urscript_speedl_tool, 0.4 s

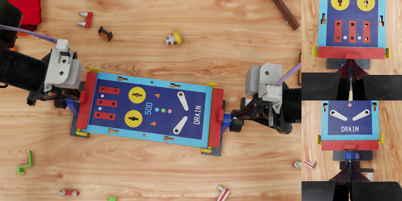R 169 606 123, -81 58 8, 13 5 99, 0. L -150 624 165, 78 61 -14, -12 -8 -99, 0. Camera 755, 0 97 24, 100 0 0

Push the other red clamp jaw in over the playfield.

speedl(in_tool([-0.002, 0.004, 0.028, -0.01, 0.00, 0.00]), a=5) # right
rq_move(255) # right
speedl(in_tool([-0.001, 0.002, -0.001, 0.00, 0.00, 0.00]), a=5) # left
rq_move(255) # left
